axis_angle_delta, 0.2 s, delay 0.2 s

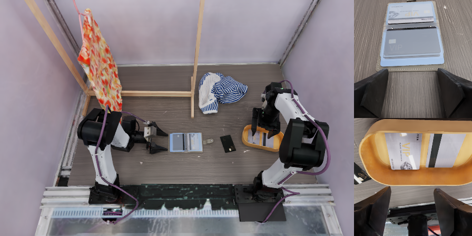R 247 -343 85, 1 -3 -100, -22 -98 3, 62. L 245 92 18, 1 -98 -18, -100 0 -2, 71. Camera -169 20 968, 50 1 -87, -1 -100 -2

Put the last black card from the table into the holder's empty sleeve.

right position: -0.8 6.7 -0.4; rotation: 0.14 0.29 -0.95 2.0; gripper: 6.0
left position: 0.0 0.1 -0.3; rotation: 0.68 0.41 0.60 1.5; gripper: 7.0
